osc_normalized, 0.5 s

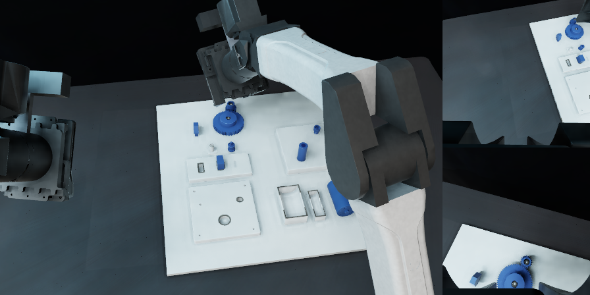R 540 -111 79, 63 17 -75, 26 -96 0, 55. L 297 169 178, 59 -16 -79, -26 -97 0, 30. Camera -112 -3 708, 64 -9 -76, -15 -99 -2

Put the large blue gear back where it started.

[0.004, 0.001, -0.049, 0.010, -0.022, 0.000, -0.48, 0.000, 0.000, 0.000, 0.000, 0.000, 0.000, 0.20]
